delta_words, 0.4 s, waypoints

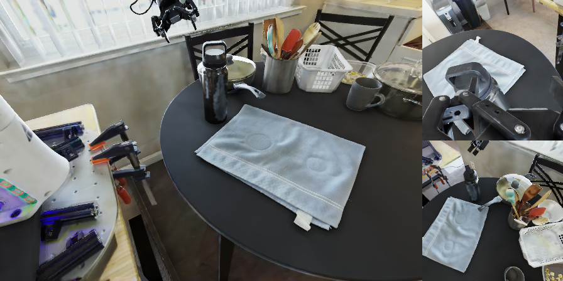R -98 191 678, 32 47 -82, -93 33 -17, 89. Camera 481, -3 69 73, 100 4 0

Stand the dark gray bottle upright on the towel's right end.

R right 18 down 58 away 26 tipnear 14 ccw 16 tipleft 3
